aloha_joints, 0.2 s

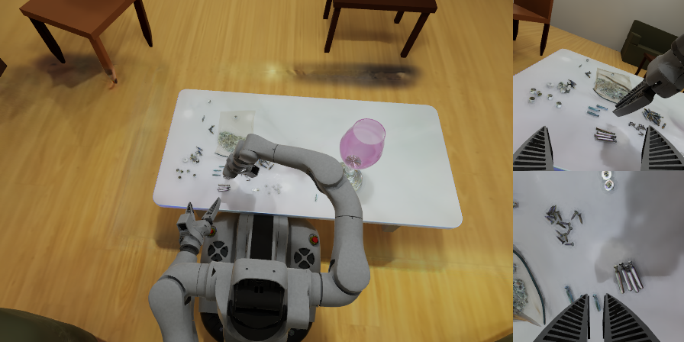R joints 26 -3 -104 -78 -92 57 -3, 521 178 69, 21 31 -93, -96 24 -14, 18. L joints 142 -17 -8 -167 -17 31 -12, 350 244 133, 92 -4 -39, 10 -94 33, 119. Camera -126 8 1333, 47 3 -88, 7 -100 1
[2.478, -0.305, -0.148, -2.908, -0.290, 0.549, -0.214, 0.99, 0.453, -0.050, -1.809, -1.356, -1.607, 1.000, -0.053, 0.15]

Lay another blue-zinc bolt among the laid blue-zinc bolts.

[2.478, -0.305, -0.148, -2.908, -0.290, 0.549, -0.214, 0.99, 0.454, -0.217, -1.739, -1.441, -1.338, 1.117, 0.170, 0.16]
